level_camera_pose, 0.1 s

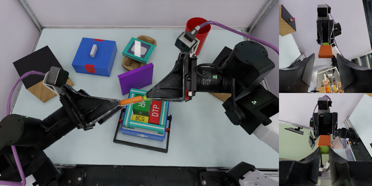R 23 350 177, -100 2 7, 4 95 32, 21. L -60 362 158, 82 -23 53, -5 -94 -33, 54. Camera 707, -1 89 45, 100 1 0
R506587294400502507504595532021 L485590290582477553495406467054

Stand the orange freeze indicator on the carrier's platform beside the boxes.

R506588294400502506503595532000 L485590289582476552494406467055
